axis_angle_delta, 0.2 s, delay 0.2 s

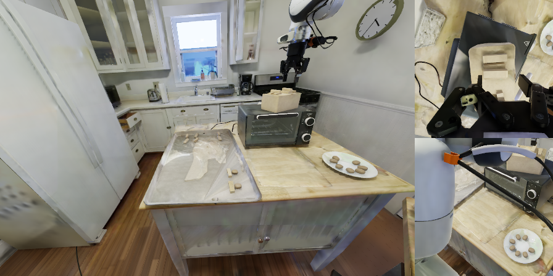R 601 -319 351, -1 -2 -100, -94 35 0, 65. Camera 298 483 428, 71 -53 -47, -63 -78 -7

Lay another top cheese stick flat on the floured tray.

position: 0.4 0.2 -0.1; rotation: 0.79 -0.40 0.46 1.4; gripper: 6.6
